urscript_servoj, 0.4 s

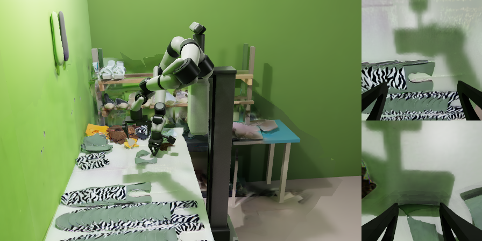R joints -37 42 -97 -110 -68 11 -61, 258 -63 17, 8 -5 -100, 24 97 -3, 52. L joints -54 73 -76 -140 -6 57 -57, 339 187 225, -3 0 -100, -100 -2 3, 89. Torso joints 680. Base. Camera 272 1615 818, -9 -94 -34, -100 9 0
servoj([-0.6379, 0.7400, -1.6939, -1.9197, -1.1941, 0.1845, -1.0723]) # right
rq_move(108) # right
servoj([-0.9361, 1.2821, -1.3191, -2.4487, -0.0966, 1.0002, -0.9939]) # left
rq_move(2) # left
set_torso([0.680])
set_base([0.000, 0.000, 0.0000])

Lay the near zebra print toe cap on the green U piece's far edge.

servoj([-0.6379, 0.7357, -1.6971, -1.9170, -1.1943, 0.1827, -1.0707]) # right
rq_move(67) # right
